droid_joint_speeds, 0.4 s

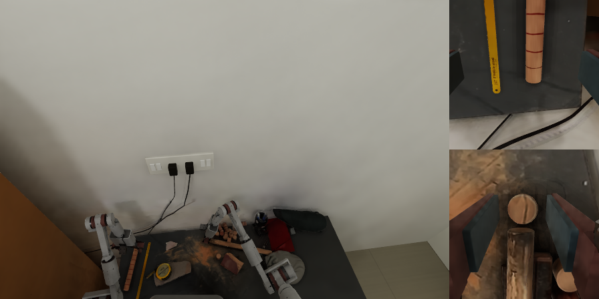R joints 141 -99 -116 -64 28 102 -46, 506 10 35, 5 27 -96, 98 -17 0, 36. L joints 53 88 81 106 6 -143 13, 399 351 113, 0 0 -100, -1 100 0, 78. Camera -46 -63 1275, 70 -2 -72, 0 -100 2

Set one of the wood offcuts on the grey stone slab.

[0.01, 0.05, -0.12, 0.03, 0.11, -0.08, 0.05, 0.57, 0.00, 0.00, 0.00, 0.00, 0.00, 0.00, 0.00, 0.00]
